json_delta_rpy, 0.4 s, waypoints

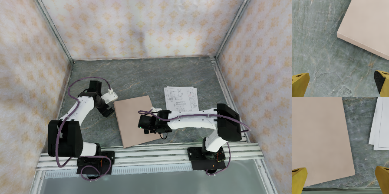R 137 -37 79, 35 -2 -94, 6 -100 4, 93. L 289 264 76, 34 -12 -93, -77 -60 -21, 93. Camera -185 46 914, 53 -3 -85, -5 -100 1

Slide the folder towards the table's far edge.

{"right": {"position": {"x": -61.6, "y": 64.4, "z": -14.2}, "rotation": {"roll": -0.5, "pitch": 12.6, "yaw": 5.3}}, "left": {"position": {"x": -34.0, "y": -18.2, "z": -13.8}, "rotation": {"roll": 4.0, "pitch": 12.8, "yaw": -15.1}}}
